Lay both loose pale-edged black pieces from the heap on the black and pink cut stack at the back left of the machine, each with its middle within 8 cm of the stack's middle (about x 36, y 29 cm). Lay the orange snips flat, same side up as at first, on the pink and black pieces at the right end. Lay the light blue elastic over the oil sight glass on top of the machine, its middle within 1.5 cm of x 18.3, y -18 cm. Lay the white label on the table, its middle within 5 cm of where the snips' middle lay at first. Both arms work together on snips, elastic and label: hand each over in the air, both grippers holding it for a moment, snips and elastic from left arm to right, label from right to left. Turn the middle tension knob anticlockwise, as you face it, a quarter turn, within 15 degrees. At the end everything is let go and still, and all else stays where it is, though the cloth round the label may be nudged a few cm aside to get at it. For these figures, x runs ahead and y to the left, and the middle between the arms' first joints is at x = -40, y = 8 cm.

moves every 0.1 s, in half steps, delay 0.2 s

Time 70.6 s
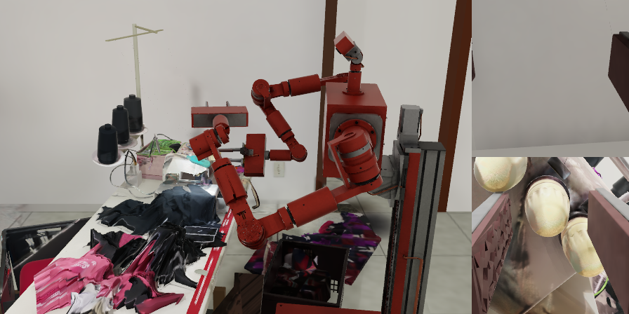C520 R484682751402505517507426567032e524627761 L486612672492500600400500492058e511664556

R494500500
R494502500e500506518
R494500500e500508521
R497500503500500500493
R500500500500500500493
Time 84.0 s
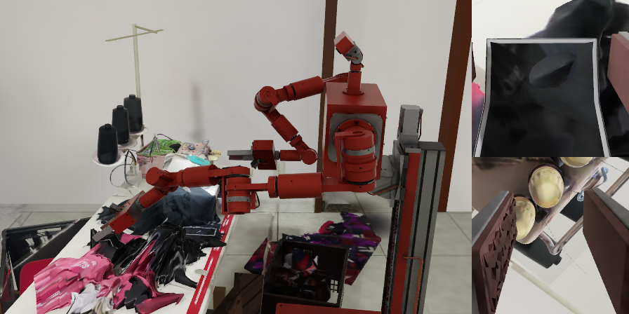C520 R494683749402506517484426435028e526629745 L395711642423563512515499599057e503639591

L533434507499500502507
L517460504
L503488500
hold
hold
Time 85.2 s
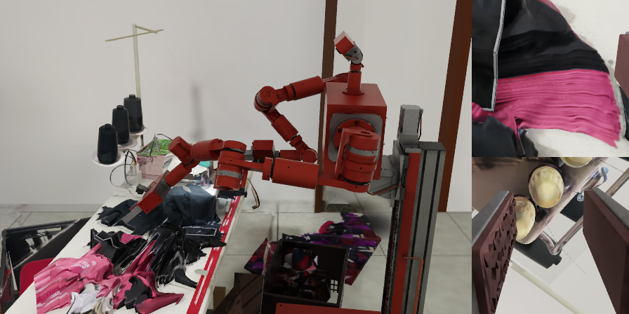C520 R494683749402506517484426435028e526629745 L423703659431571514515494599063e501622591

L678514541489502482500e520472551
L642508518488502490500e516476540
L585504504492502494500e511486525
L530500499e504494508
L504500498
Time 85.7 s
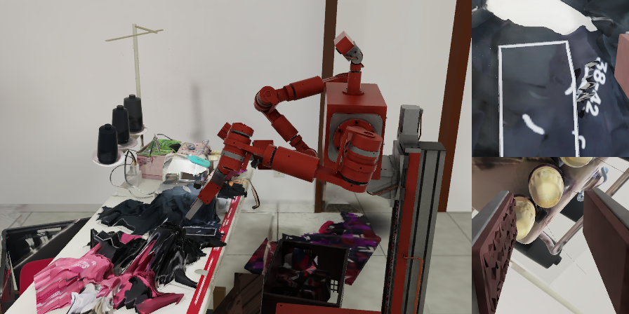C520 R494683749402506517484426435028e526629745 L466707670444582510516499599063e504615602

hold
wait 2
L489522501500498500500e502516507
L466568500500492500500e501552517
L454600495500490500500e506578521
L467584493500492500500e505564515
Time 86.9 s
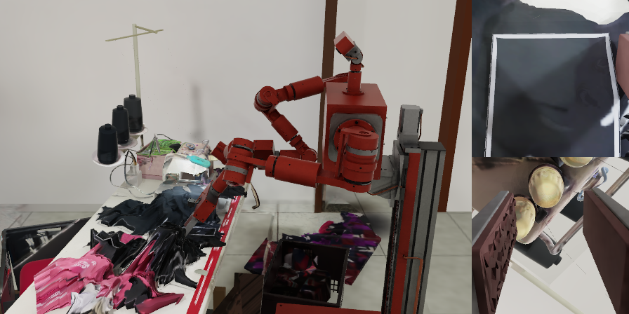C520 R494683749402506517484426435028e526629745 L457723669443582506509499600063e506627606

L499500502500500500495
L500500500500500500495
L500500500500500500495
L498500499500500500495
L500500500500500500495
L502500501500500500495
L500500500500500500495
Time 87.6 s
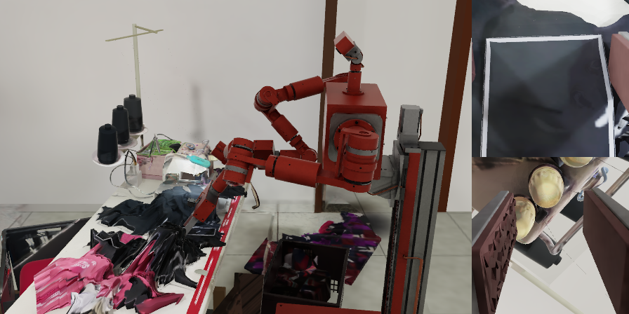C520 R494683749402506517484426435028e526629745 L457722669443582506509499600056e506627606

L500500500500500500495
L500500500500500500495
L500500500500500500495
L500500500500500500495
L500500500500500500495
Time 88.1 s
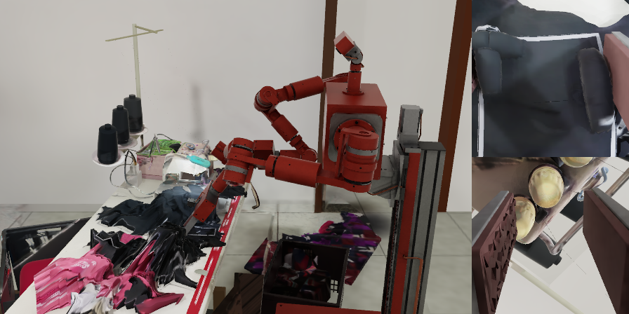C520 R494683749402506517484426435028e526629745 L457722669443582506509499600051e506627606

L500500500500500500507
hold
hold
hold
L492482501
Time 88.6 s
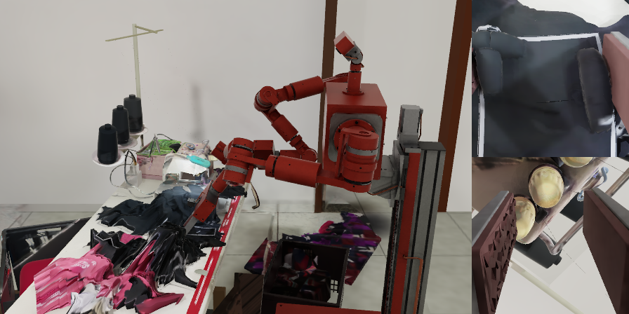C520 R494683749402506517484426435028e526629745 L457722669443582506509499600051e505626605

L484464500
L467446493500504503500
L452434488502508504500
L440430481502510507500
L433428474501512508500
L428428470502514507500e484478439
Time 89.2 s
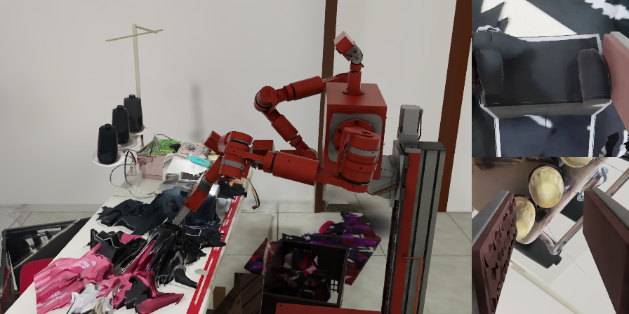C520 R494683749402506517484426435028e526629745 L448709667441580509515499599051e503620599

L430428472504514508500e487482439
L432434471504512508500
L438438474502512507500
L453454481500508506500
L465464486502504504500
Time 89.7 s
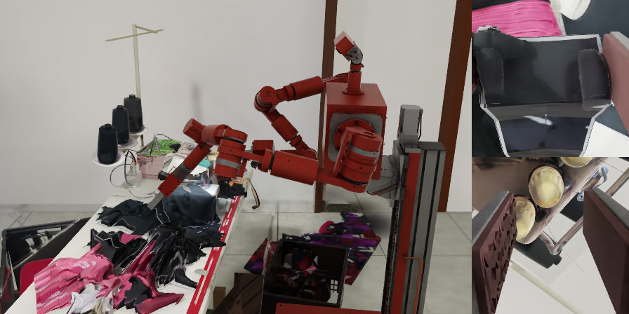C520 R494683749402506517484426435028e526629745 L430691660437576519529500596051e500614585

L482482493
L495496496
hold
hold
hold
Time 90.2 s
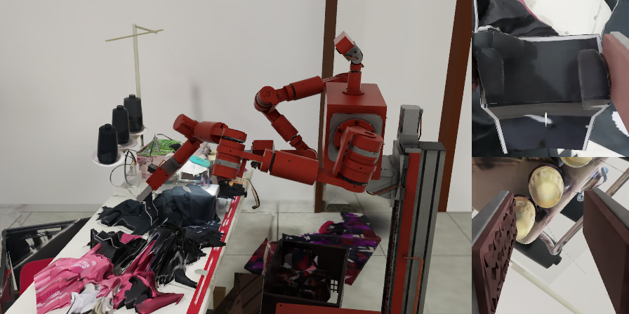C520 R494683749402506517484426435028e526629745 L426686658436574521530499595051e500613581

hold
L494512500e499506504
L477542499501500498500e500522513
L459576496503498497500e498542524
L438598489506496500500e500560534
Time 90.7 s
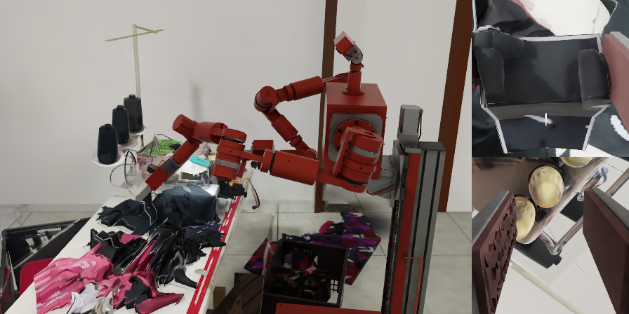C520 R494683749402506517484426435028e526629745 L423689657436574521530498595051e500616583

L424598488506496505500e504572538
L416582484505498515500e509578542
L417554487506500524500e513574537
L428530492503502524500e516566534
L446508499502504523500e516552527
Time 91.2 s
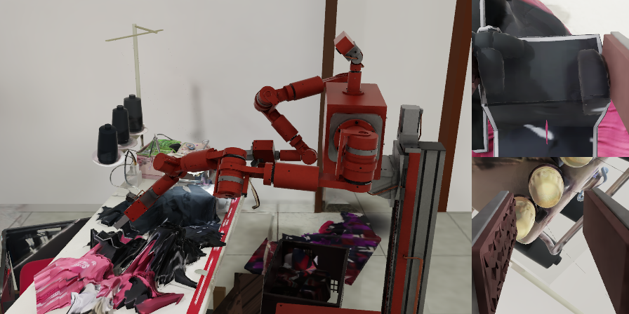C520 R494683749402506517484426435028e526629745 L402710654429566524528496596050e501631591

L469500497500502516500e510532513
L490500502500502506500e505512507
hold
hold
hold
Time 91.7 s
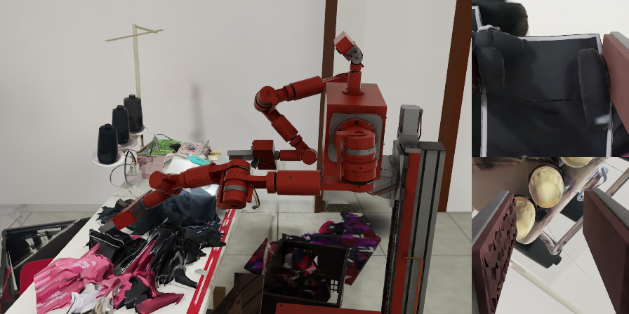C520 R494683749402506517484426435028e526629745 L394711653422557525531499595050e503640596

hold
L500500500500500500514
L500500500500500500511
hold
hold
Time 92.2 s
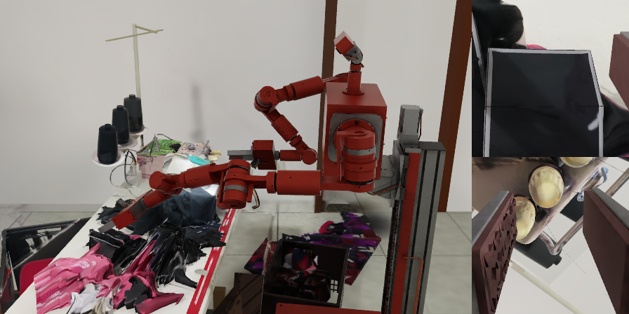C520 R494683749402506517484426435028e526629745 L394711654422557526531499595063e503640596

hold
hold
L520470496
L539442494
L559424487e496342499
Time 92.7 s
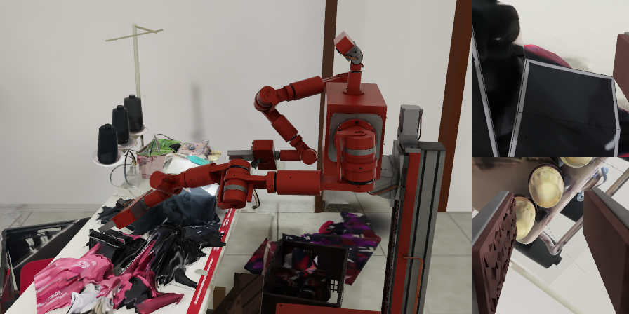C520 R494683749402506517484426435028e526629745 L397711654423558526530497595062e503633595

L568412487e506354490
L566418488e509388474
L559428492
L529460496
L504486498
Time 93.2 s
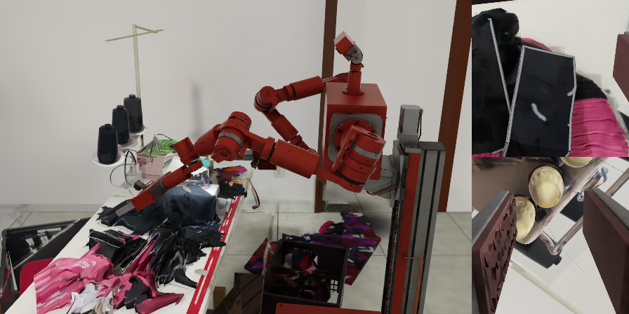C520 R494683749402506517484426435028e526629745 L414692652422558526531500595062e502605592

hold
hold
hold
hold
hold
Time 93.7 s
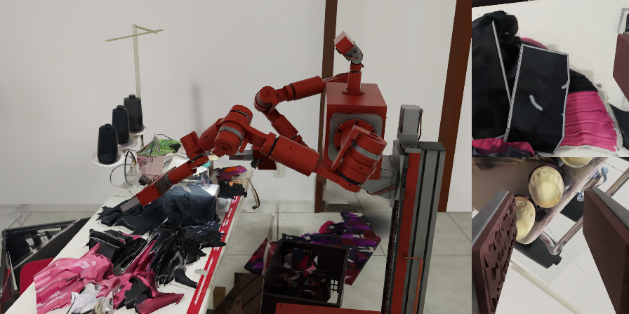C520 R494683749402506517484426435028e526629745 L414690652422557526532500595062e503601590

hold
hold
hold
hold
hold
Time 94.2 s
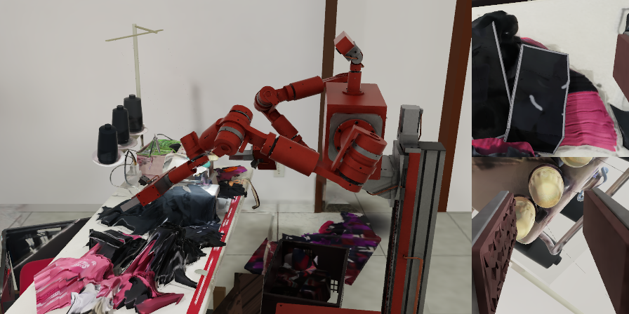C520 R494683749402506517484426435028e526629745 L414690652422557526532500595062e503601590

hold
hold
hold
hold
hold
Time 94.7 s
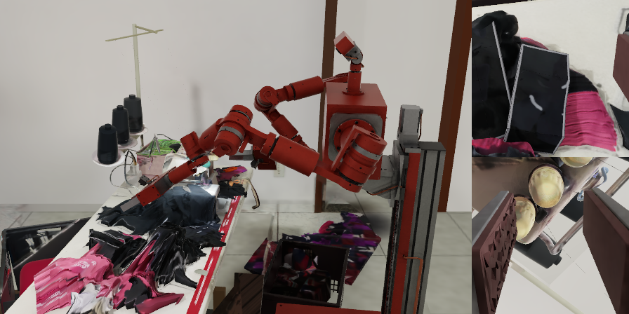C520 R494683749402506517484426435028e526629745 L414690652422557526532500595062e503601590

done
